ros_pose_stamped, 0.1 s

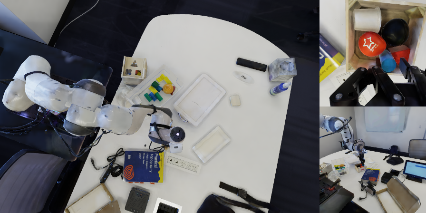R 681 13 77, -1 0 -100, 39 92 0, 39. Camera 630 -79 1423, -6 18 -98, 95 33 0
pose: {position: {x: 0.6814, y: 0.0125, z: 0.0766}, orientation: {x: -0.201, y: -0.980, z: 0.000, w: 0.004}}
gripper: {position: 0.0389}

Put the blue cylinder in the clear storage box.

pose: {position: {x: 0.6863, y: 0.0111, z: 0.0636}, orientation: {x: -0.200, y: -0.980, z: 0.000, w: 0.001}}
gripper: {position: 0.0396}
